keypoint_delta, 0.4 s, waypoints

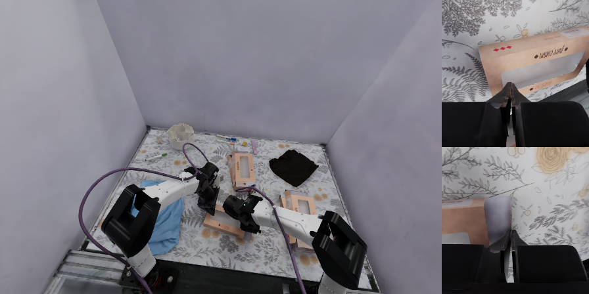R 159 785 235, 30 91 28, 93 -22 -28, 2. L -9 757 292, 36 93 -2, 89 -35 -29, 0. Camera 805, 2 75 66, 100 -3 0

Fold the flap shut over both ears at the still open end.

R483489507510496500501498503 L497507499492502501492501501
